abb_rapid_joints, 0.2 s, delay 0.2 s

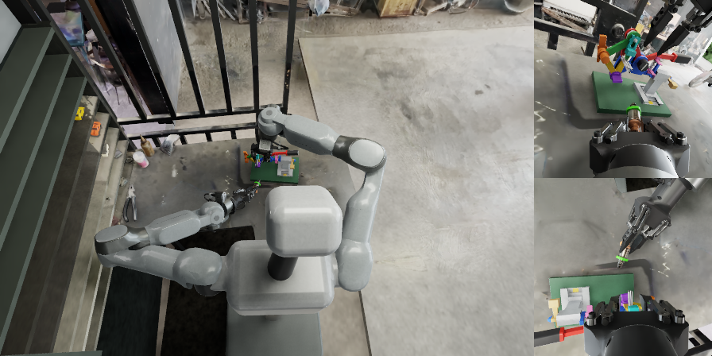R joints 57 76 -84 78 22 25 -71, 522 61 188, 9 15 -98, 9 98 16, 36. L joints -9 -17 72 -128 -100 -2 -22, 446 83 78, 68 -57 -46, -38 -81 44, 24. Camera -184 39 1283, 49 -1 -87, -2 -100 0
T_ROB_R: MoveAbsJ [57.1,75.6,-84.1,77.7,22.5,25.4,-71.1], vmax, fine, tool0;
T_ROB_R: g_MoveTo 36.0;
T_ROB_L: MoveAbsJ [-9.4,-17.2,71.7,-128.3,-100.2,-2.2,-21.5], vmax, fine, tool0;
T_ROB_L: g_MoveTo 23.6;

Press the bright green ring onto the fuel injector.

T_ROB_R: g_MoveTo 35.8;
T_ROB_L: MoveAbsJ [-12.1,-18.1,72.6,-128.4,-92.6,6.4,-22.9], vmax, fine, tool0;
T_ROB_L: g_MoveTo 0.0;
